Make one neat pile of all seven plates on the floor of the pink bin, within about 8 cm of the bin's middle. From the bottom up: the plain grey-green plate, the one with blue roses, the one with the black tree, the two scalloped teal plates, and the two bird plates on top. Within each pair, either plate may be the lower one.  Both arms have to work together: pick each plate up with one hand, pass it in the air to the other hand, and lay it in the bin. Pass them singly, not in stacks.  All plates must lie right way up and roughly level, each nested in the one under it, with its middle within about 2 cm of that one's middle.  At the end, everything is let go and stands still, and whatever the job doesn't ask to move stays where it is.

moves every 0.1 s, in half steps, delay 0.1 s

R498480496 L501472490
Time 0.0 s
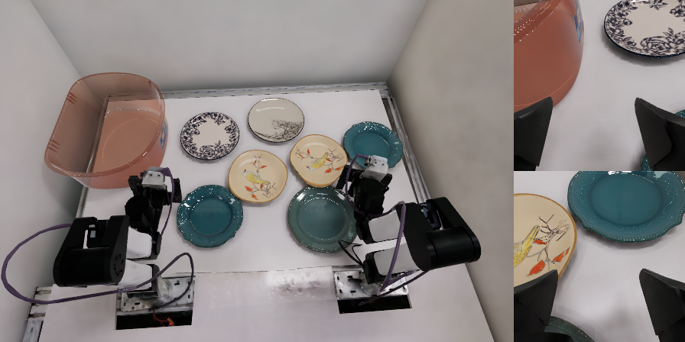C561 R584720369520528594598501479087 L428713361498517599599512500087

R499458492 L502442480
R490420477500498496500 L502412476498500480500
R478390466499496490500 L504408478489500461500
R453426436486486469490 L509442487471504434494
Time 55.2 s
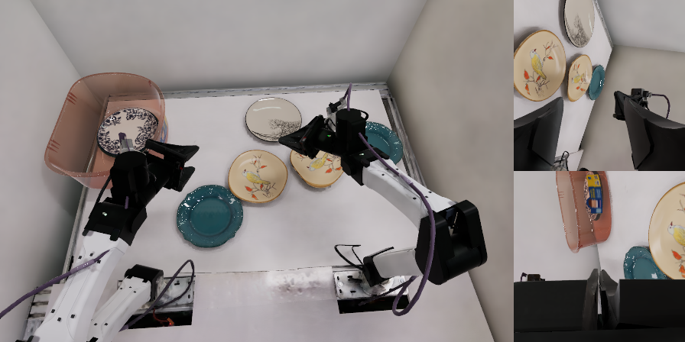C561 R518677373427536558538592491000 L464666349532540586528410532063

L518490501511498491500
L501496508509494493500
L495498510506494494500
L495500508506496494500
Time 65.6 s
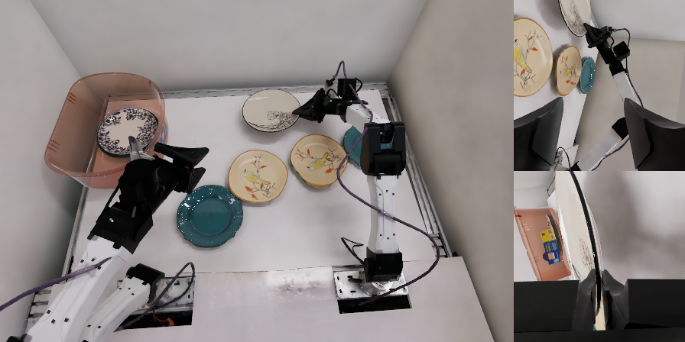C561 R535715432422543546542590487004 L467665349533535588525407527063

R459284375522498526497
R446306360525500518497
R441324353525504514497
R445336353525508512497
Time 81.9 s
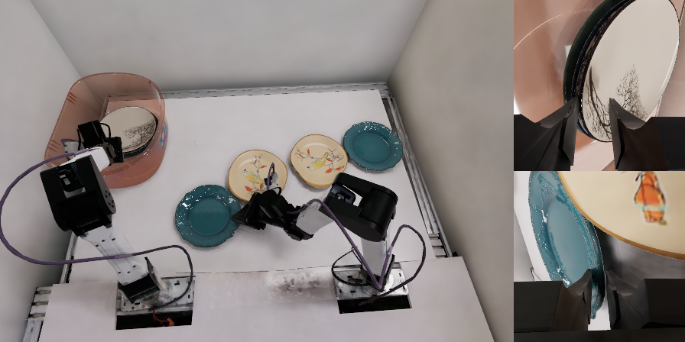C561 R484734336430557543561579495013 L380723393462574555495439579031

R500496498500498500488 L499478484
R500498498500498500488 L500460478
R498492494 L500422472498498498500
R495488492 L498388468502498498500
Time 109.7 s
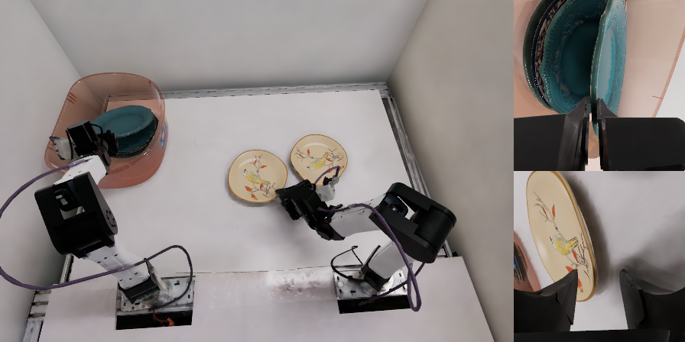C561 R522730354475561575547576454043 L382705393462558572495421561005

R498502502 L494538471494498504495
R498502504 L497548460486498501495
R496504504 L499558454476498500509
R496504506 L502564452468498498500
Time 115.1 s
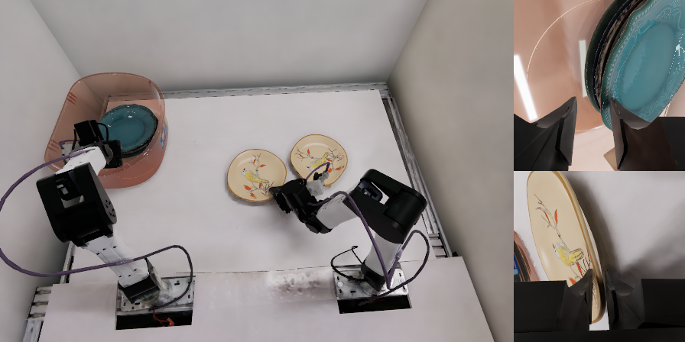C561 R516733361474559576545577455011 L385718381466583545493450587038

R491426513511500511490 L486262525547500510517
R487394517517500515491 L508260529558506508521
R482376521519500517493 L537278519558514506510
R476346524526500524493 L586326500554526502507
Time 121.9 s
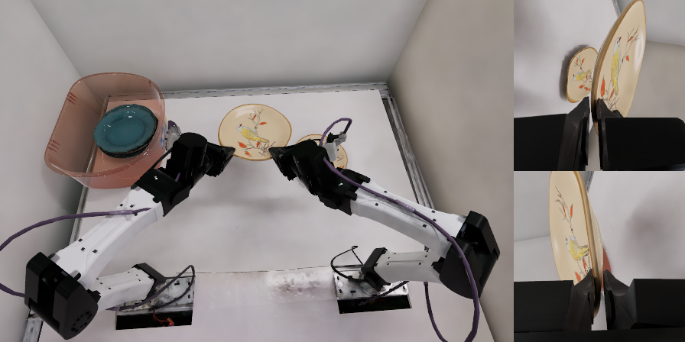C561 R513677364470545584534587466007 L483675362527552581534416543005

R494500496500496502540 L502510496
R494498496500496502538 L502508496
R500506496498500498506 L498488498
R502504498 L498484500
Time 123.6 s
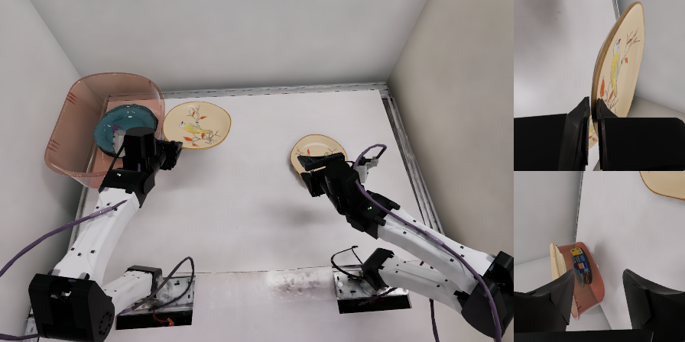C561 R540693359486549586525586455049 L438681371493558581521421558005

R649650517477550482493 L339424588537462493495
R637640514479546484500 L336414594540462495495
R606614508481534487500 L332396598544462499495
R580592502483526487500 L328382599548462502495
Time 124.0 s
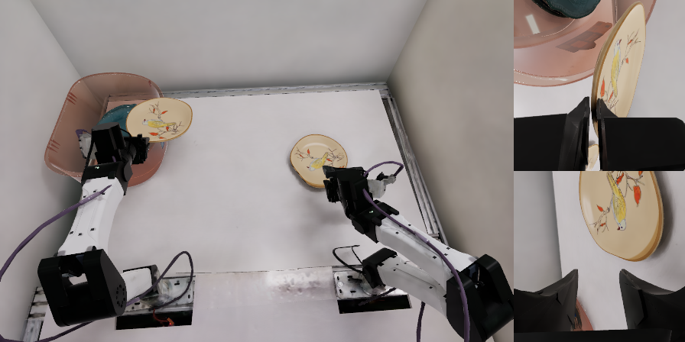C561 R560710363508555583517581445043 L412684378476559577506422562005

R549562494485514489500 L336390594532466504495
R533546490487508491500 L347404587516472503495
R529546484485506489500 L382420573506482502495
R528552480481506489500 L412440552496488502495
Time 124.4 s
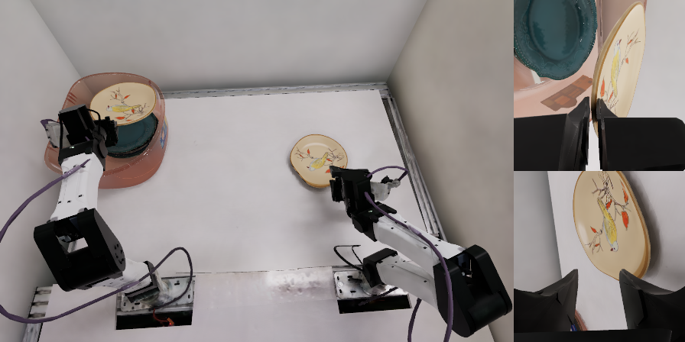C561 R563711365511553584514583446043 L389678389464558573498421562005

R528556476479504488500 L450458526498492502495
R528558476479504486500 L473466514
R526554476479504488500 L483464509510496501495
R518540479483502491500 L483454515514496501495
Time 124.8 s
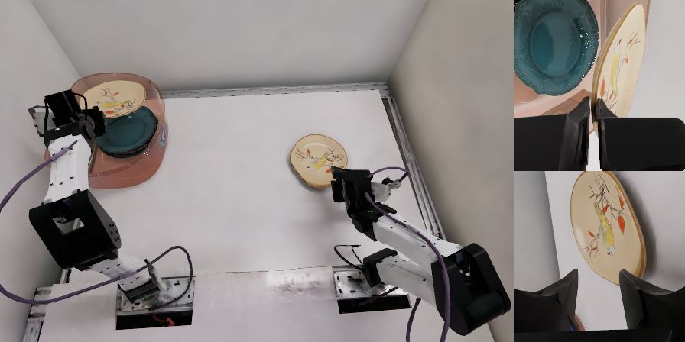C561 R565715364514556582515580442043 L386680390464565567497427569005

R511522487490502493500 L480446521520494502495
R505510492496500496500 L478446522520494503495
R502504498 L483454519518494503495
L487468515514496501496
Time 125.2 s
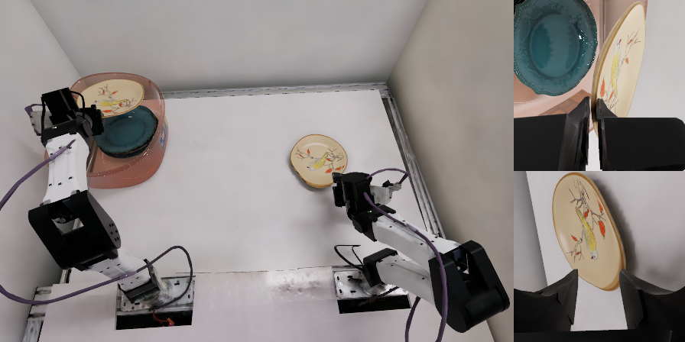C561 R566718362515560579517577438043 L384676391462562569496425566005

R500496502 L493482512510498501496
R500496502 L497488508506500500495
R500496502 L500494506
R500496502 L502498504
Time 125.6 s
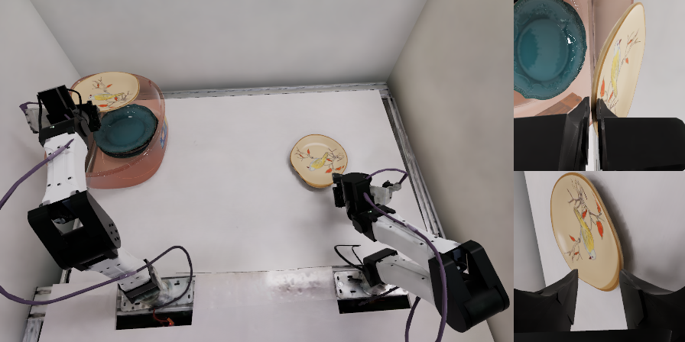C561 R566718362515560579518577438043 L383673392461559571496422563005

R500496502
R500496502
R500496502
R500496502
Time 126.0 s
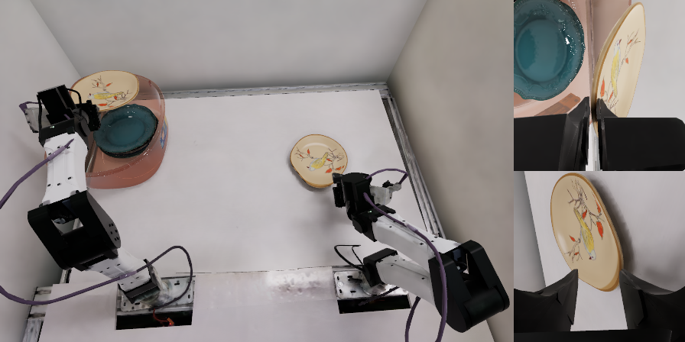C561 R566718362516560579518577438043 L383673393461559571496422562005

R500496502
R500496502
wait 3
R496510504 L500512500
R492524505 L498526500
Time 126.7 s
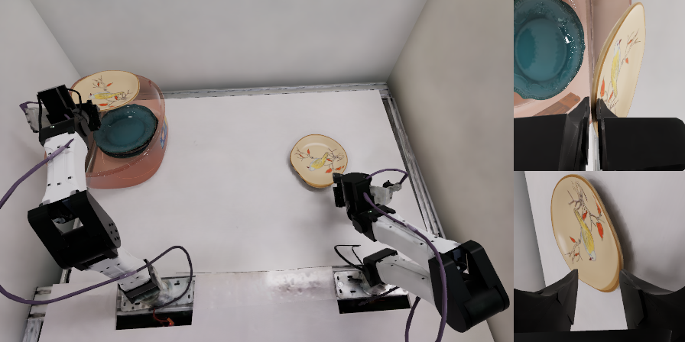C561 R566718362516559579518577439043 L383673393461559571496422562005

R490540505 L496562500
R488548503 L494598500496500500496
R488538505 L492642495490500497495
R487528511508502507500 L491664491484498497495
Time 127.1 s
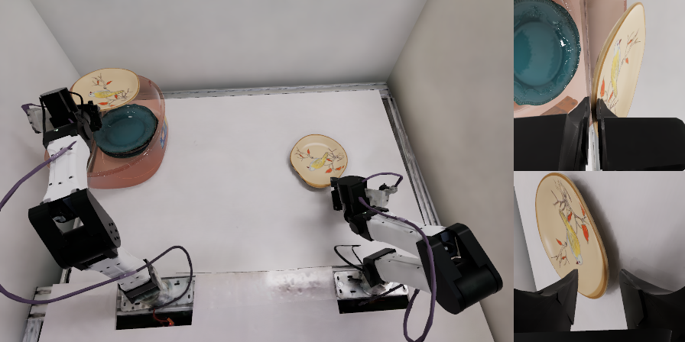C561 R566727361517562577520574436043 L382679395461556573497420560005

R489518513508502507500 L489662491486498497495
R491514511508502507500 L489648491490500499495
R491508511508502507500 L491618489
R493506508508502505500 L493596489
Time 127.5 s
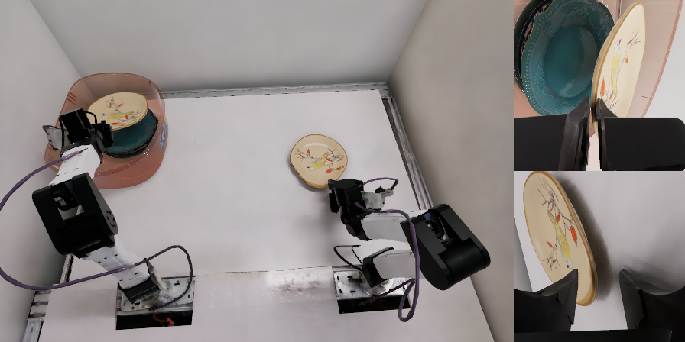C561 R565730362517561578518575437043 L381702394462563568494425566005

R494506506506502504500 L497572484
R494506504 L502558480498500504495
R495504508 L504552468492500501495
R495504508 L505550458486500501495
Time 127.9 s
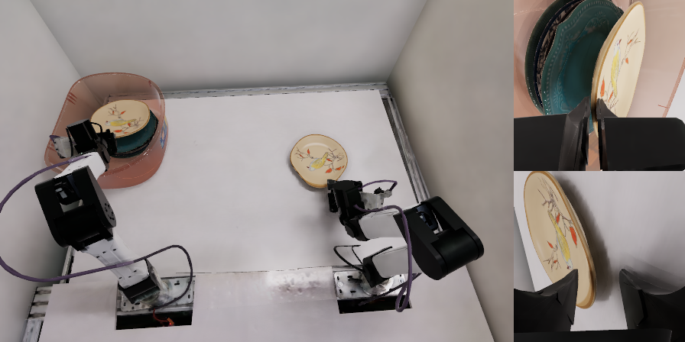C561 R565731363517559579518577438043 L380708394461561570495423564005

R495502510 L508560450478500498514
R495502512 L508566446470500498506
R493504517 L509570455466500497500
R490506525 L511584457458500495495
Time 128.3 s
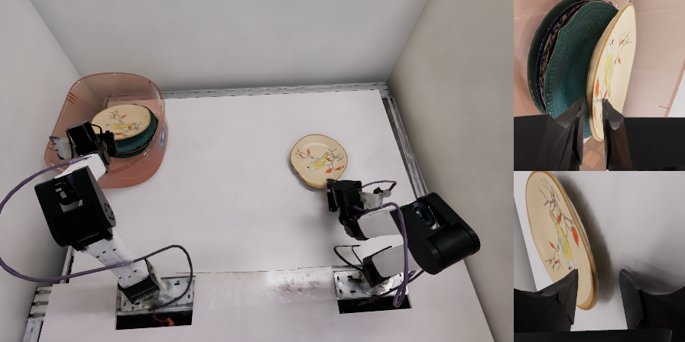C561 R564731364517558579517578439042 L379709394461560570496423564012

R488508531 L513584461460500495500
R487510533 L513584461460500493500
R490512527 L515584455462498493500
R494512522494498500500 L516582453462498493500
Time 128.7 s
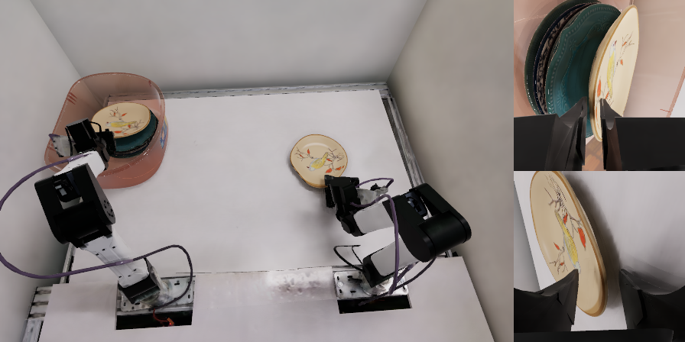C561 R563731369517557580516579441042 L378709395461562568496425566011

R495512518494496500500 L515576457464498495500
R495514518492496499500 L515576459464498495500
R493514514492496499500 L517576459464500495500
R493514508492496499500 L519576459464500493500
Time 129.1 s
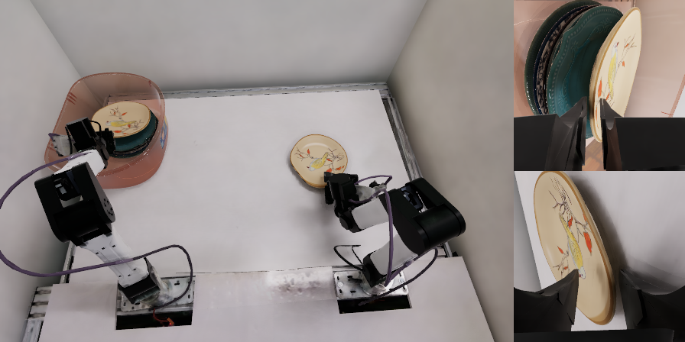C561 R563731371518557581516579441042 L377709396460562568496425566011

R494514502492494499500 L521578457464500493500
R494514500492496499500 L523578458464500493500
R494514500492496499500 L523576456466500493500
R494514500492496499500 L523576456466500493500
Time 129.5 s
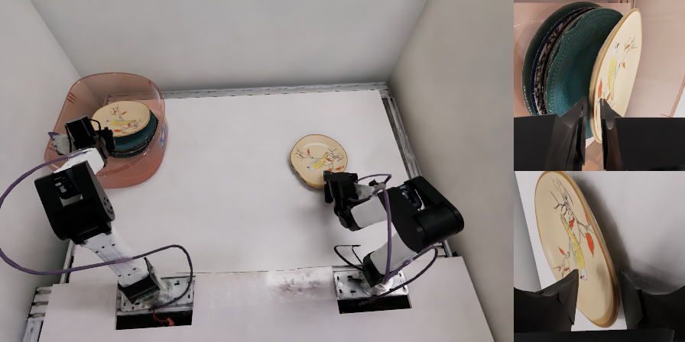C561 R562731372518557581516579441042 L377710397460562568496425566011

R494514498492496499500 L524576454466500493500
R496514496492496499500 L526576454466500493500
R498514494492496499500 L523572456468500494500
R499512492494496500500 L521564457470500494500
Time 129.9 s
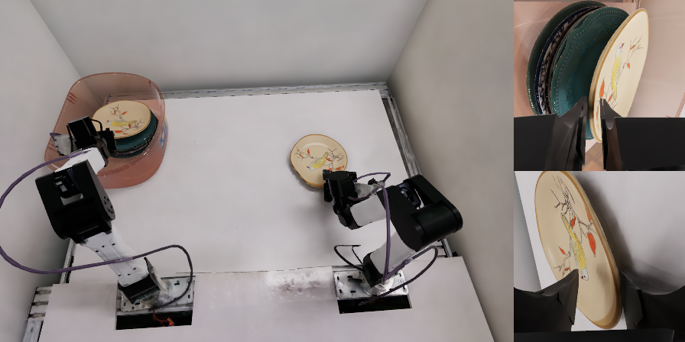C561 R562731373517557580516579441042 L378712396460565565496428569011

R499512492494498500500 L517552461476500494500
R501512490494498500500 L513542467480500495500
R501512490494498500500 L510532473486500495500
R501512490494498500500 L507522481490500495500
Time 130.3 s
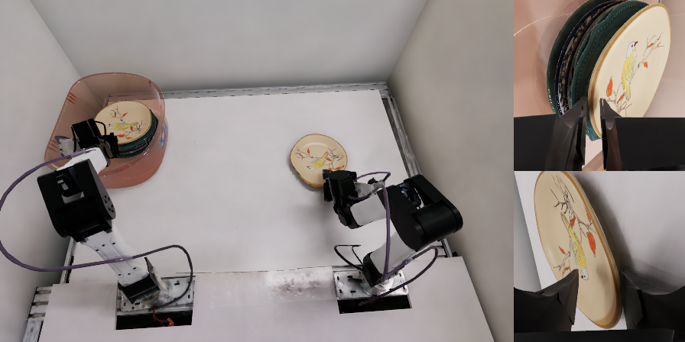C561 R562731373516557580516579441042 L380717393461571559495435575011

R501512490494498498500 L505512490
R501512490494498498500 L503508492
R501512490494498498500 L503508492
R501512490494498498500 L502506494
R501512490494498498500 L502506494
R501512490494498498500 L502506494
R501510492 L502506494
R501510492 L502506494
R501510492 L502506494
R501510492 L502506494
R501508492 L502506494
R501508492 L502506494
R502508494 L502506494
R502508494 L502506494
R502508494 L504506496
R501508492 L504506496
R501508492 L504506496
R500508494 L502504496
R502508494 L502504496
R502508494 L502502498
R500508494 L500502498
R503512490496500498491 L500502498500500500506
R503518488496500498491 L500502498500500500506
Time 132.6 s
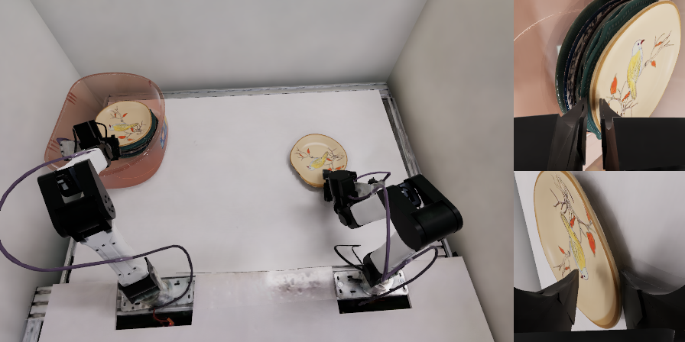C561 R562732373516558580516579440039 L380718392462572559495435576010

R503518488496500500462 L502502500500500500522
R503514492500500500468 L502502498498500500518
R502506494502500502480 L501502484492500499514
R502502494502500500488 L500506468486500499500
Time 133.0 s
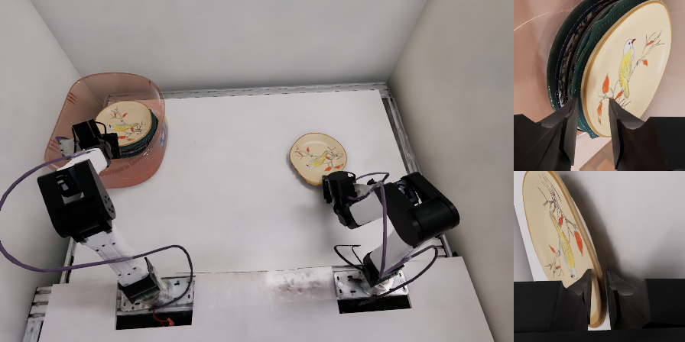C561 R562734372516559579517577439013 L380716394462569561495432574030

R503502492500500500488 L503496460484500499500
R503502492500500500488 L505486456482500499500
R502492496502500500490 L501458458488500501500
R502480500504500500490 L489406481506498506500
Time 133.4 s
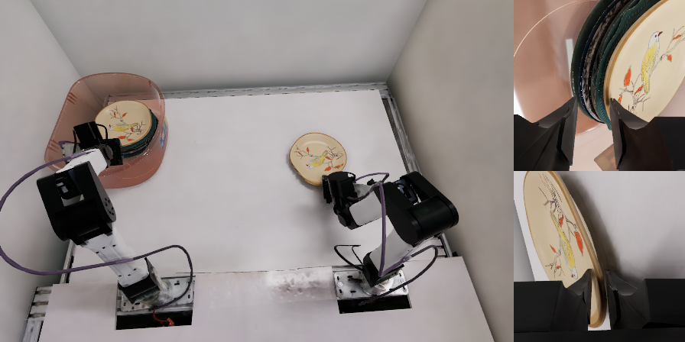C561 R562734372515559580517578439013 L383718387466577554493441580032

R499450510510502503490 L485362487515498509513
R497422518516500503490 L478324502527498512513
R496392524522502506490 L483290517539502513526
R498376528526502504493 L490270525547504516517
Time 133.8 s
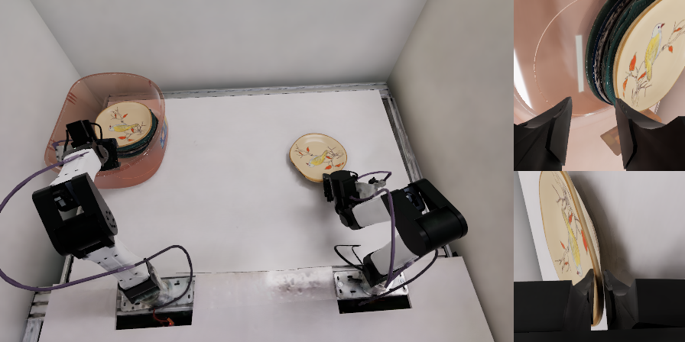C561 R561728371514557581517579441007 L385707380467579551491444582048

R495350534533504509494 L525288518549514514515
R491318545545506513494 L556316504547520510500
R476292552553504518494 L599356489542532505500
R463266563562502523494 L630390478538540503500
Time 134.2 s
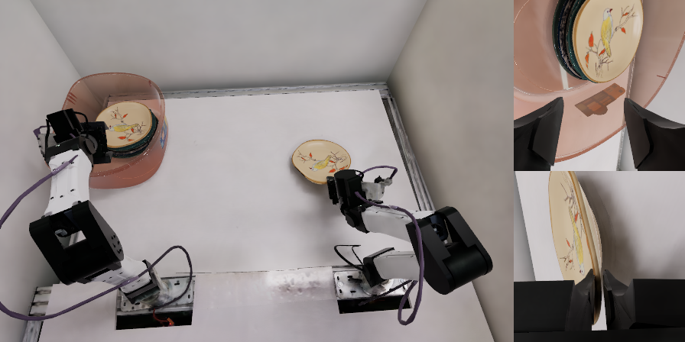C561 R564723366515561578523574437007 L390685377468570564496431573063

R425256565564494527495 L657418470534546501500
R395250560564486531495 L663424468534548501500
R358264547558476532495 L659418470536548501500
R341278534552470534495 L657412472538546501500
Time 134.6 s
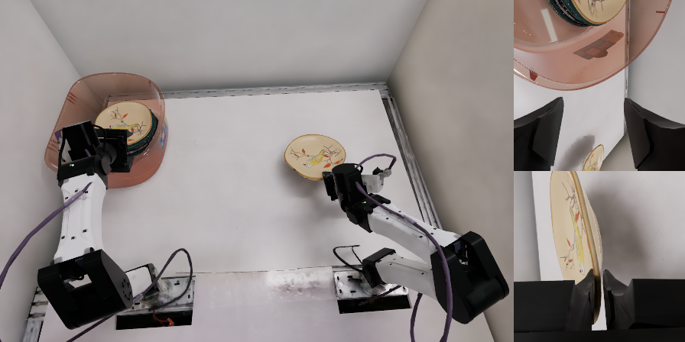C561 R552709365504559581532576443007 L416680367487566574510427567063

R331288527546468534495 L657414470538546499500
R324292523541468537495 L659416468538544497500
R331298527537472539495 L659418466537542493500
R338302526535474543495 L657418466537540491500
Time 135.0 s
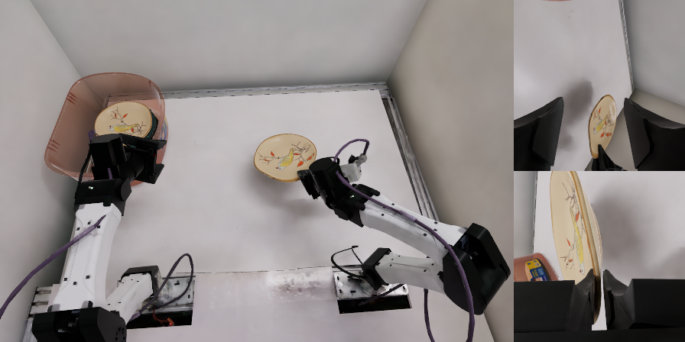C561 R530701359486562577547573450007 L442675357509559580526421555063

R369314532537484545495 L638418472535534491500
R395322538537492547495 L622422479533526490500
R424332546538502549495 L585426496531514490500
R442336552540508551495 L558430508529504490500
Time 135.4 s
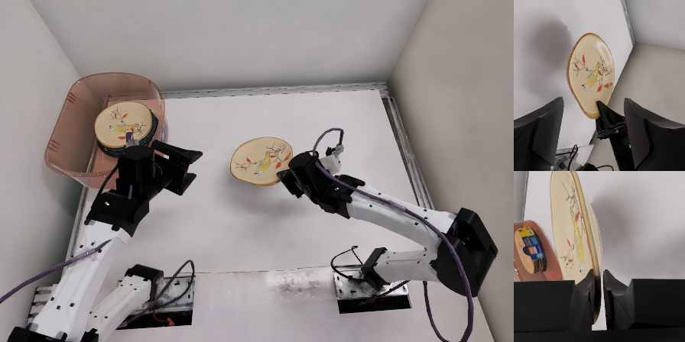C561 R519698356477566572555570454007 L465672348529555578536418544063

R446334556542510553495 L524432522527496490500
R445332558544510553495 L510432529527492490500
R445330558544510555495 L506432531527492488500
R445330558544510555495 L506430531527494488500
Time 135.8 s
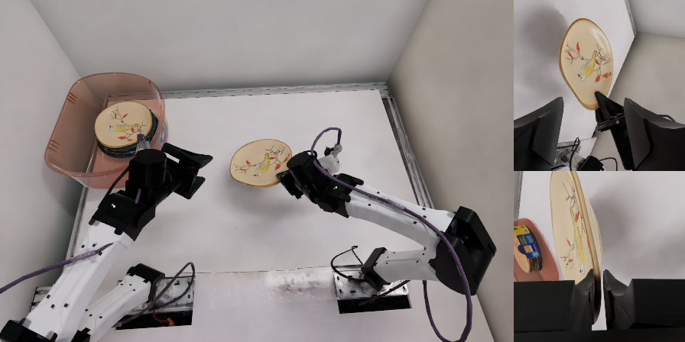C561 R519698356478566572555569453007 L467672348529555578536418544063

R446334556542510553495 L508430529527496488500
R450344552540510551495 L508432529527496488500
R458366547539508545495 L508432527527496490500
R469396540533508537495 L508436525525498490500
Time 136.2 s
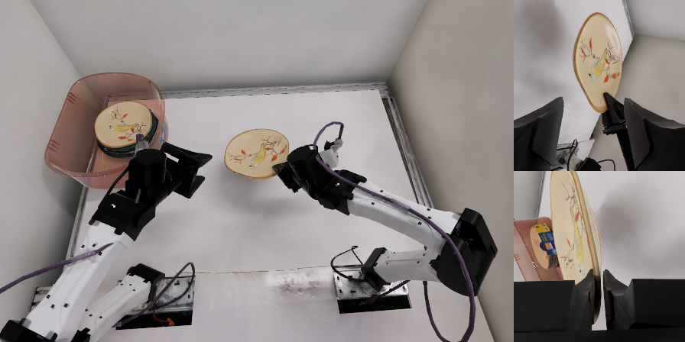C561 R515686359472558577546578458007 L467671348529553580534417543063

R476428532526506528495 L506442521523498492500
R478452524518502521495 L505450518519500493500
R479462518515500517495 L503458514514500495500
R479470514511498515495 L503470508510500497500
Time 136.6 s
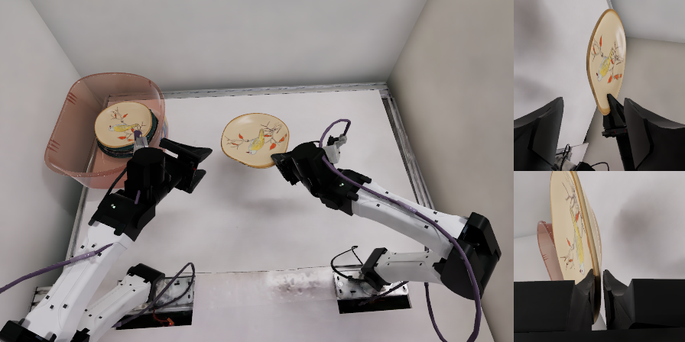C561 R514680362471550582539584462007 L468665351530546584532413537063

R483476513509498511495 L502486504
R487482509507498509495
R489490507506498506495 L498508498
R492496503 L498508498
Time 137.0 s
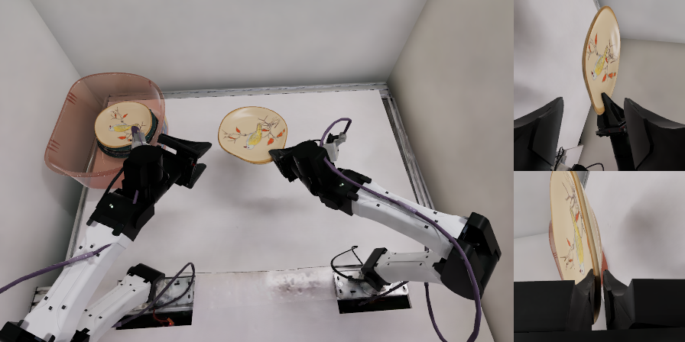C561 R513677363469545584535587466007 L468663351530543585531411534063

R496504502 L498508498
R498512498 L500508498
R500516498496498496495 L500508498
R500516496496498496495 L498508498
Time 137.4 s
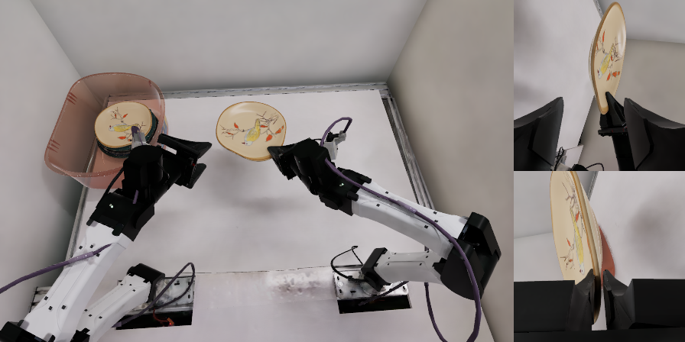C561 R512675364468543584533589468007 L468663351530543585531411534063

R502516496496498496495 L500508498
R502512496 L500508498
R502510496 L500508498
R500510494 L500508498
R500510494 L500508498
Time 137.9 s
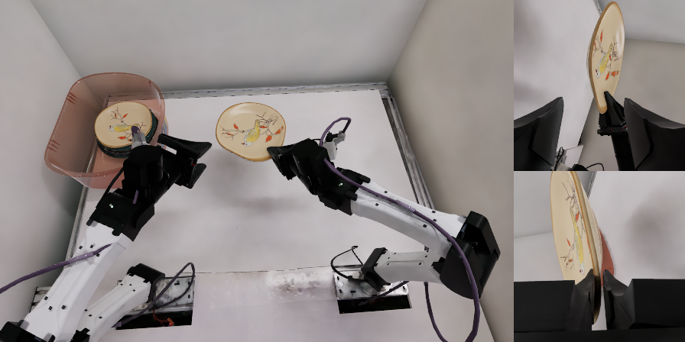C561 R512676364467543584533588467007 L468663351530543585531411534063

R502510496 L498506498
R504510496 L500506498
R502508496 L500506498
R502506496 L500506498
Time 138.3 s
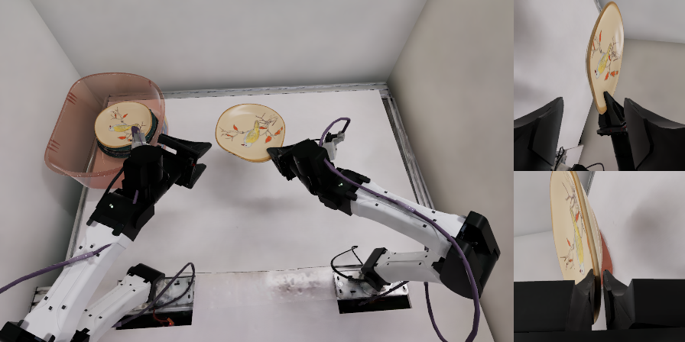C561 R512677363467544583534588467007 L468663351530543585531411534063

L500504498
hold
hold
hold
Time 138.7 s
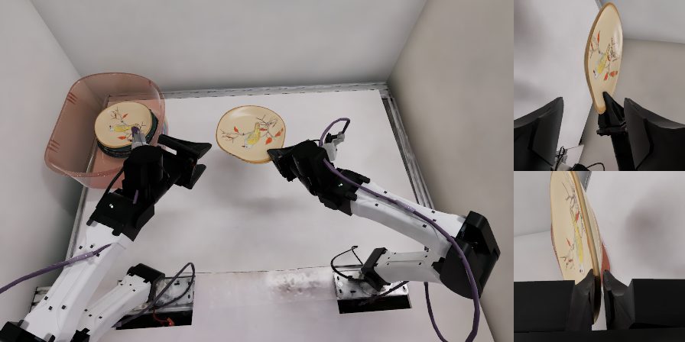C561 R512678363468545583535587466007 L468663351530544585531412535063

hold
L508506507498500500500
L517510511496500502500
L538524527490500501500
L555530542488500501500
L562532555488498499500
L562520561494494496500
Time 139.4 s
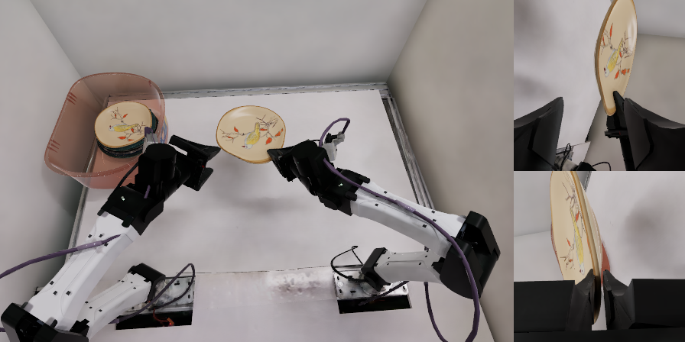C561 R512678363468545583535587466007 L475673354530555578537418543063

L550508560503492492500
L542494557513492489500
L532488553515492487500
L527488546515494489500
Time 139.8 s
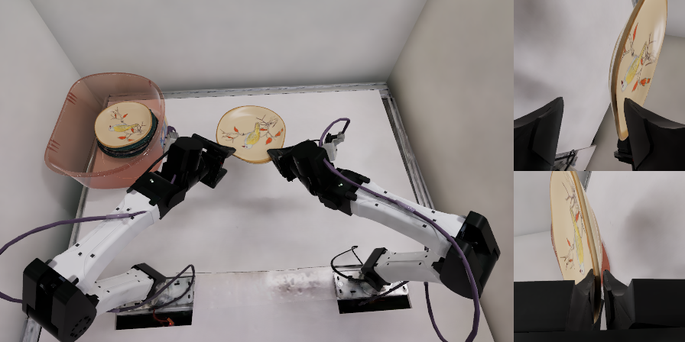C561 R512678363468545583535587466007 L482680360529558576537420546063

L518486533511494491460
L510486523509494491460
L507488517507496492460
L503488512506496494475
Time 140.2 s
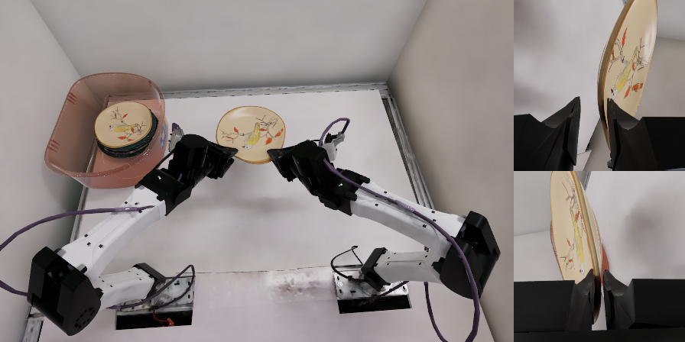C561 R512678363467545583536587466007 L483679363529555578535418544021

R500496502 L503492510504496494479
R500494502 L499498508502496496491
R500494502 L500500506502498498492
R500494502 L500498506502498500493
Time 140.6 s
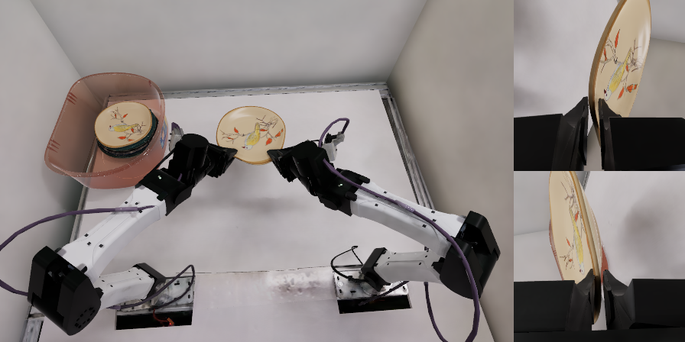C561 R512678363467545583536587466007 L484678363530553579533416544008

R500494502 L500498506504500500493
R500494502500502502540 L500498506
R498494502500502502540 L500498504
R500496500500500502539 L500496504502500500494
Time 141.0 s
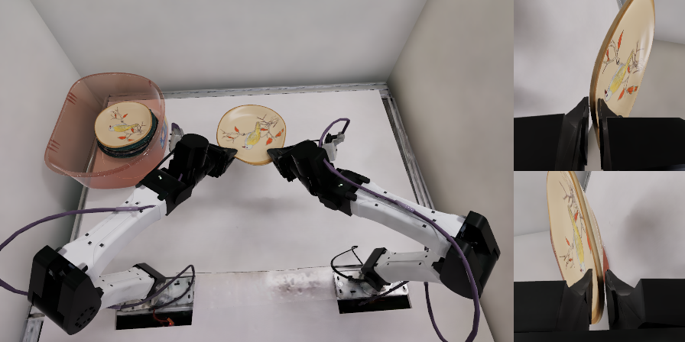C561 R512676363467543584532589468044 L484680364529554579534417545006

R504514498496500494507 L502484504504500498494
R504514498497500492500 L502482504504500496494
R502516496497498492500 L502484504
R504516496497500492500 L502484504
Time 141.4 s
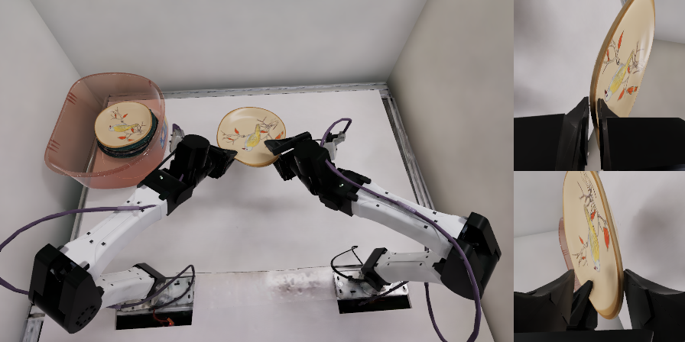C561 R511675364466542584531589468050 L484680364529555579534417545006

R504516498497500492500 L502484504
R511512491497500492500 L483482509506496496494
R517508485497500492500 L467482514506490496494
R537496467497500492500 L420478526508480497494
R552488448497500492500 L375472539510468495494
R567486431495500492500 L338466546512460495494
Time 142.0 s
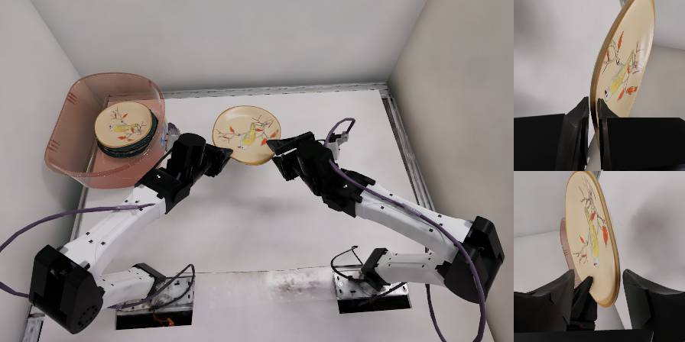C561 R515671361466540585530590469051 L474681367521555581533418547006

R574498421491498487500 L328456547515460493494
R572522427487500483500 L336452546517464493494
R563544435484500479500 L344454544517466493494
R546558451482500477500 L350450547519468493494
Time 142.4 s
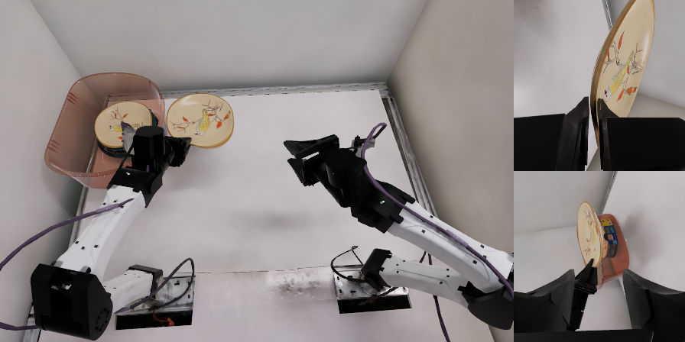C561 R525659351464534587525593474051 L443680374496554584521418553006

R533564464482500477500 L351444555523470494494
R520566479484500479500 L349436567527470494494
R511562487485500481500 L346420577530468496494
R507556490487500485500 L343402582536468499494
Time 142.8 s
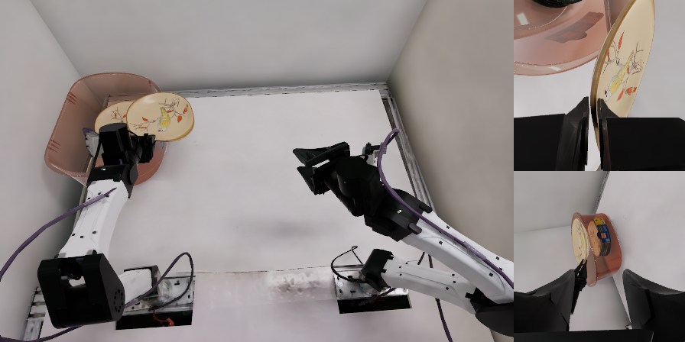C561 R528660347466538586529591471051 L416684379478557579508420560006

R505552492487500485500 L341390584538468501494
R503550492489498487500 L352400579524474502494
R503550492489498487500 L362418572508480501494
R502546494491498487500 L397436556496490500494
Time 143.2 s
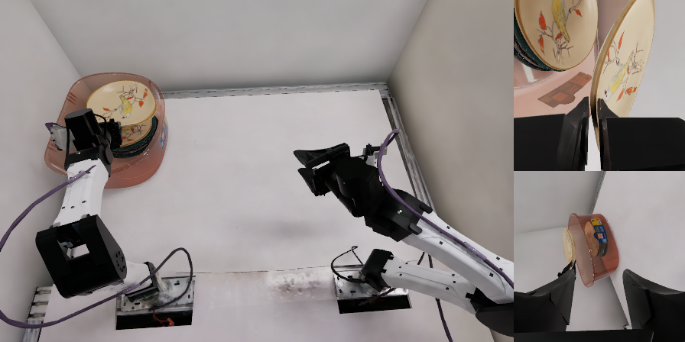C561 R529662347466540585530591470051 L391678389462554575498418558006

R500542496491498489500 L431458537486496497494
R500530496493498491500 L471474516490500497494
R498516498 L496478506494504496494
R498506498 L506476500
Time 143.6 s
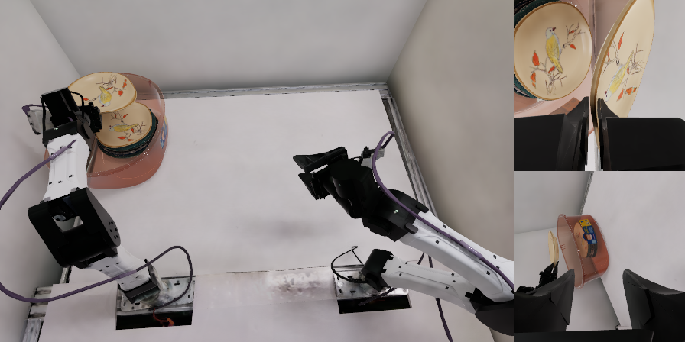C561 R529667346468545584534588466051 L382678393460560569496424564006

L506466504508502497494
L501456512512502499494
L501452516514502499494
R496496500 L501452514514502499494
